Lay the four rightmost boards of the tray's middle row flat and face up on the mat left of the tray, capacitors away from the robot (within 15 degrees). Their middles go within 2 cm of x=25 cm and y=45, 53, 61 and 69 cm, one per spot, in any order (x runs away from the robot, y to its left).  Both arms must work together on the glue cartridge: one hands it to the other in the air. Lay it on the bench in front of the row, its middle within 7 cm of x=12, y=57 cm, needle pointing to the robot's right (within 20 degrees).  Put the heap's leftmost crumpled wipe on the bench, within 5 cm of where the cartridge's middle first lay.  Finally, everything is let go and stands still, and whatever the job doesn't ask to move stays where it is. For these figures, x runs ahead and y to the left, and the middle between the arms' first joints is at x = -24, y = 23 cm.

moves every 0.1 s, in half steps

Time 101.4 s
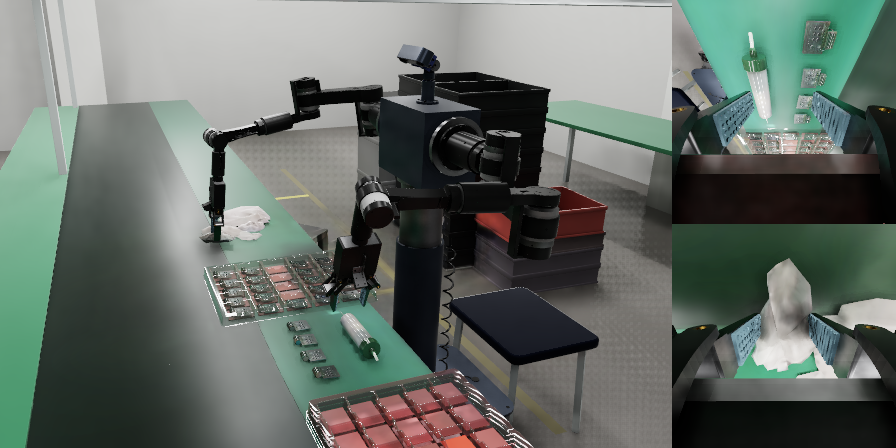C520 R393704777491600497464499593053 L509677587489594533406501466067

R533434511
R548450515
R529476509
R505494504
hold
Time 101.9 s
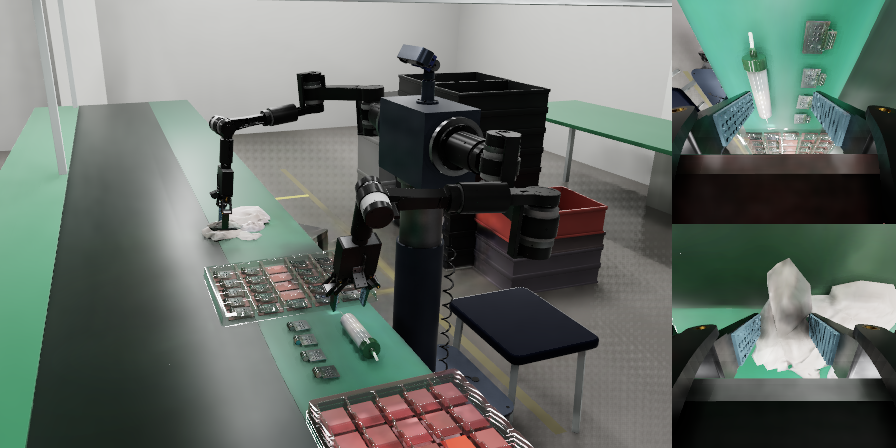C520 R400695779491600497464500593053 L509677587489594533406501466067

hold
R503500503
R512502508
R525506517
R538508523
R552510529
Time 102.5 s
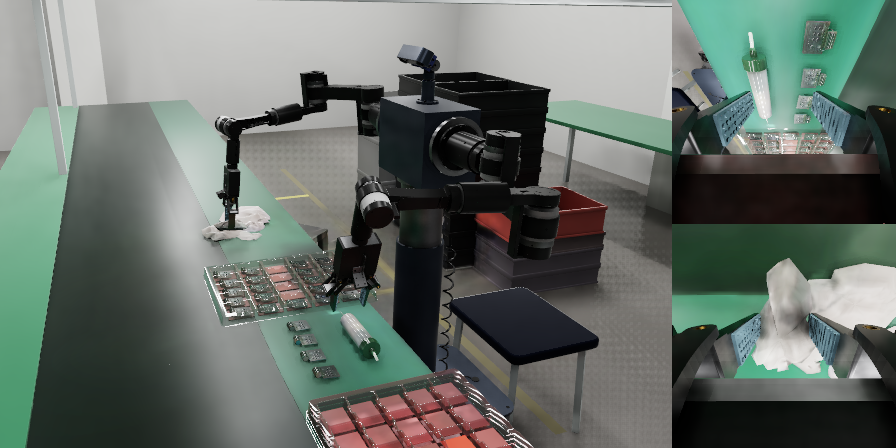C520 R405696781491599497464500593053 L509677587489594533406501466067

R562510533
R572510533
R581508531
R587506528
R590506525
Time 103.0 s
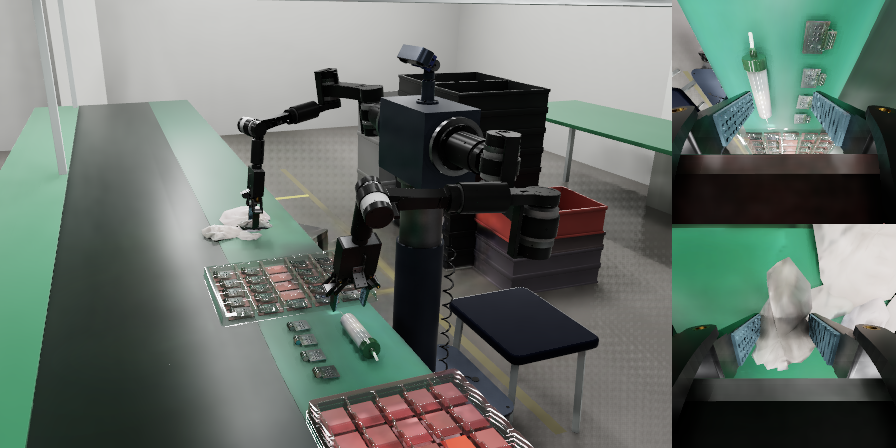C520 R428698789491599497464500593053 L509677587489594533406501466067

R589504519
R586502514
R577500509
R564498506
R547500504
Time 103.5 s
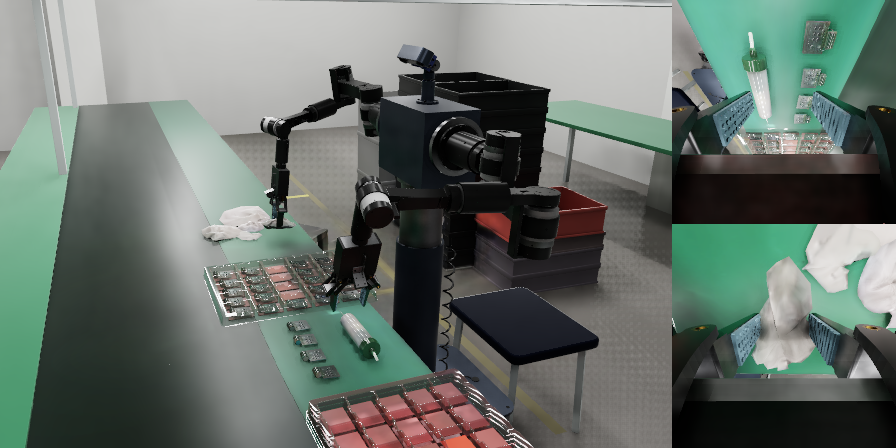C520 R448698792491600497464500593053 L509677587489594533406501466067

R528500501
R511500502
hold
hold
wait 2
R500508500500500500490
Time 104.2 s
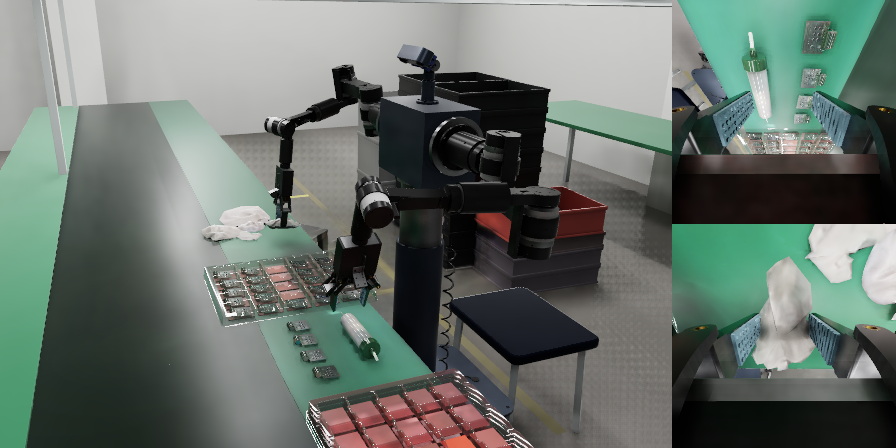C520 R451699792491600497464500593053 L509677587489594533406501466067

R498514499
R500520500
R501524498
R501524498
R500522500
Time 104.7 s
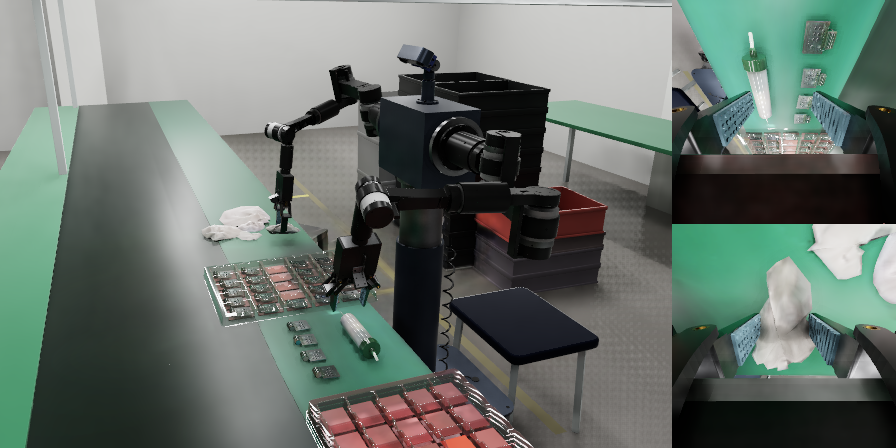C520 R451704792491599497464500593053 L509677587489594533406501466067

R502522501
R502524501
R500522500
R500518500
R501514498
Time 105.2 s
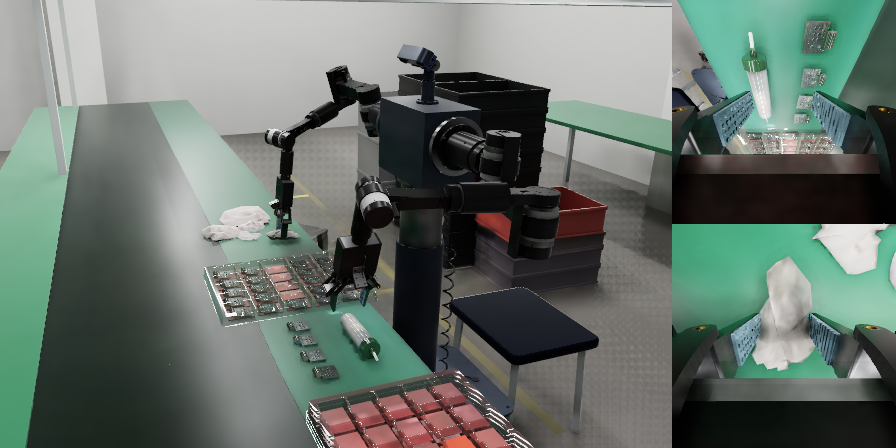C520 R451709792491599497464500593053 L509677587489594533406501466067

R501512498
R500510500
R500510500
R500506500500500500525
R500502500500500500525
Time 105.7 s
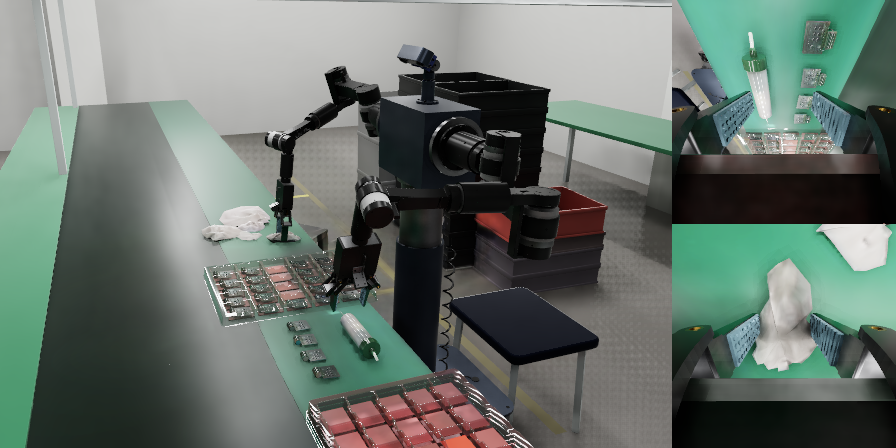C520 R451712792491600497464500593064 L509677587489594533406501466067

R500500500500500500521
R500500500500500500506
hold
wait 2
R500480500
R500460500
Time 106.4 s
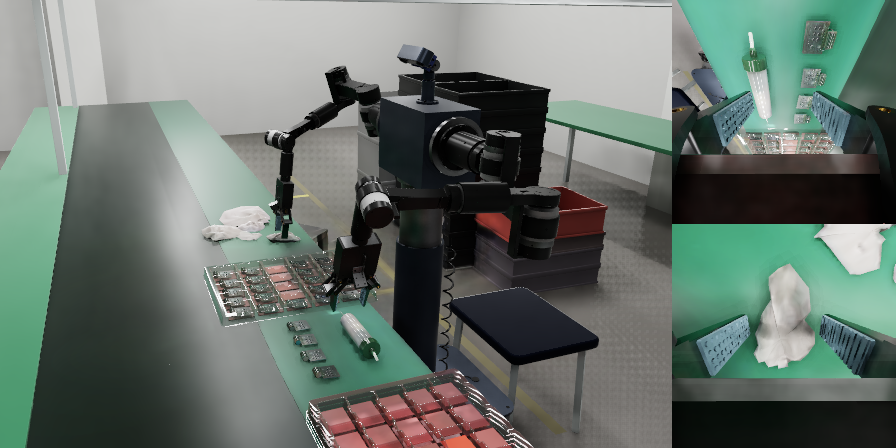C520 R451709792490599497464499593077 L509677587489594533406501466067

R493438502
R485422508
R467418514
R454418519
R459430517
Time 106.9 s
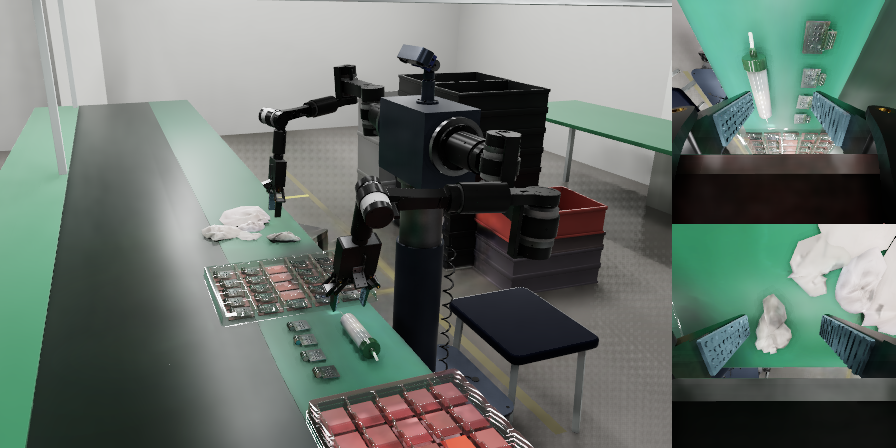C520 R445691796490600497465499594077 L509677587489594533406501466067

R465444512
R476462509
R486476504
R493490502
hold
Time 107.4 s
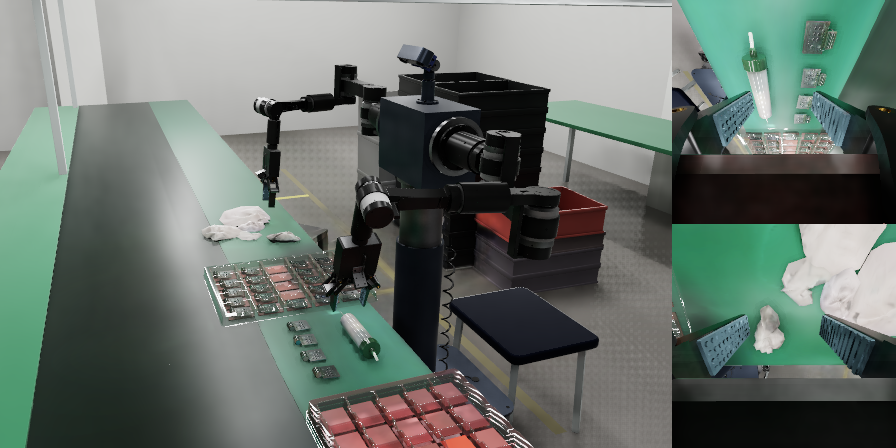C520 R439682798490599497465499594077 L509677587489594533406501466067

hold
hold
hold
hold
hold
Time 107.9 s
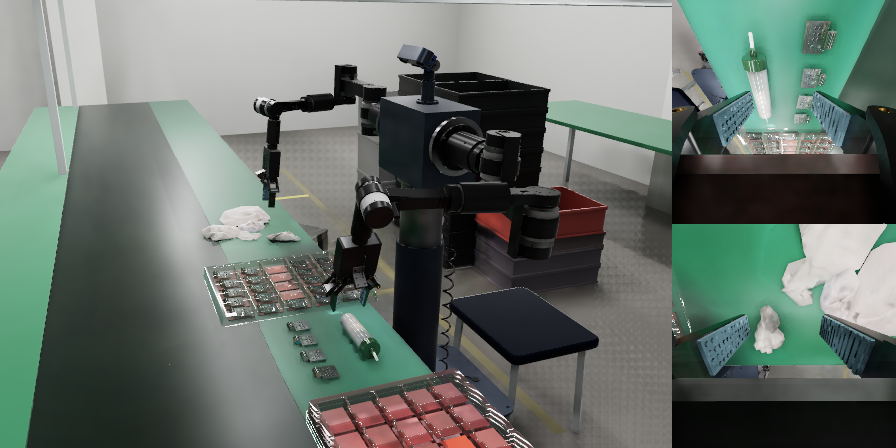C520 R439682798490599497465499594077 L509677587489594533406501466067

hold
hold
hold
hold
hold
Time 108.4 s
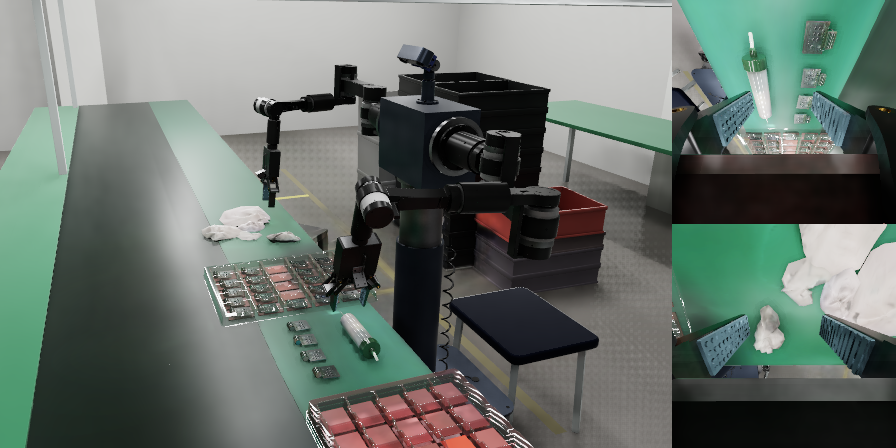C520 R439682798490599497465499594077 L509677587489594533406501466067

hold
hold
hold
hold
hold
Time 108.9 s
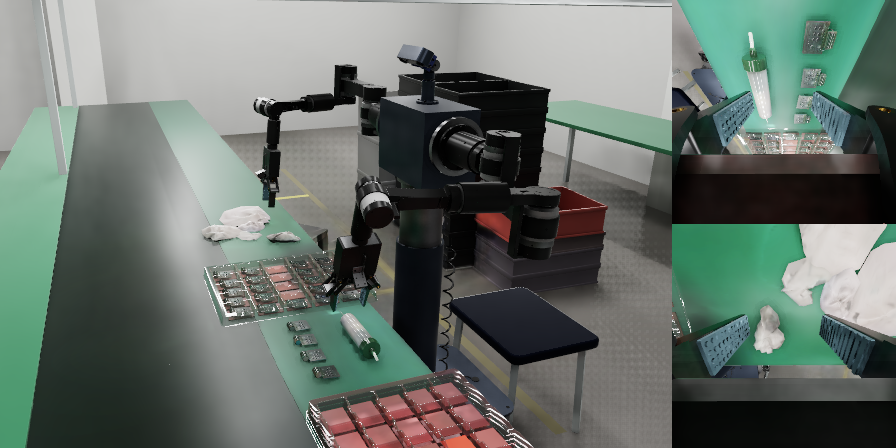C520 R439682798490599497465499594077 L509677587489594533406501466067

done
